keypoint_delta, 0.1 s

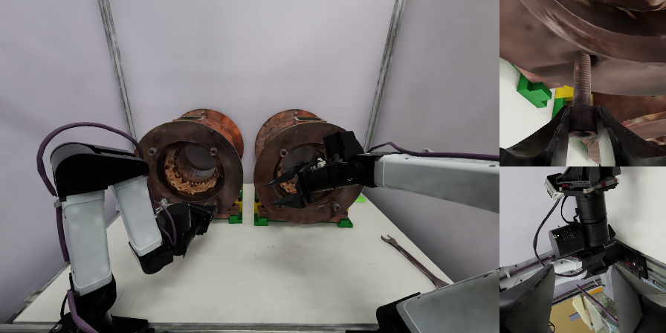R 66 261 471, -78 43 44, 35 90 -25, 45. L -130 392 580, 10 6 99, 33 -94 3, 22. Camera 500, 0 37 93, 100 0 0

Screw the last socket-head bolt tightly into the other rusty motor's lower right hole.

R500500500502504499498496501 L504498501498519499513478501
